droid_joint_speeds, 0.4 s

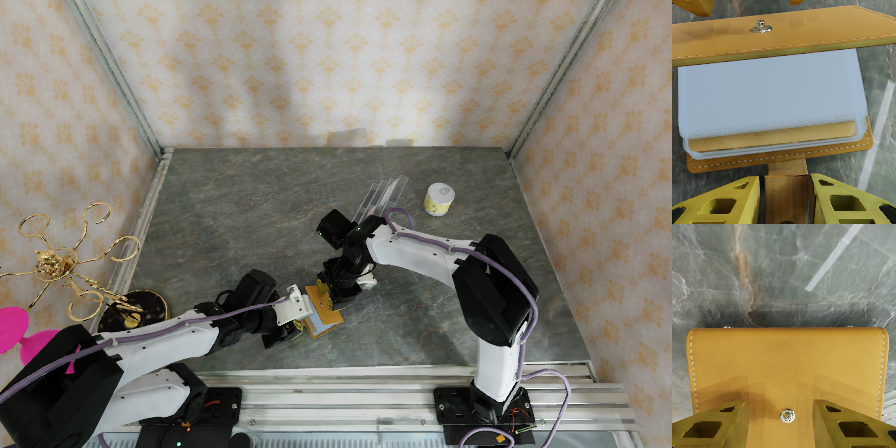R joints 46 111 79 -49 -24 110, 217 27 50, -21 39 -90, -88 -47 0, 29. L joints -34 70 19 -3 19 26, 174 96 14, 23 -58 -78, -93 -37 0, 20. Camera -100 21 829, 56 -2 -83, 0 -100 2

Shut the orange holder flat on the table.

[0.00, 0.04, -0.07, 0.12, -0.06, 0.01, 0.68, 0.00, 0.00, 0.00, 0.00, 0.00, 0.00, 0.90]
